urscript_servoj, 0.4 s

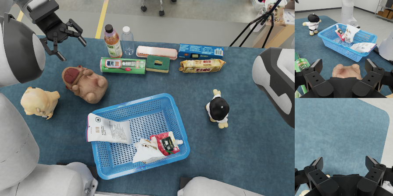R joints -11 -19 -11 -147 -23 118 21, 334 -445 239, -23 -21 -95, -93 -25 28, 85. L joints 0 28 24 -100 -35 66 110, 444 275 244, -57 -69 -45, -80 60 8, 85. Camera 69 -31 906, 33 4 -94, 11 -99 0
servoj([-0.1880, -0.3288, -0.1840, -2.5635, -0.3929, 2.0643, 0.3639]) # right
rq_move(0) # right
servoj([-0.0052, 0.4902, 0.4119, -1.7426, -0.6064, 1.1446, 1.9214]) # left
rq_move(0) # left

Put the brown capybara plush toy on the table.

halt
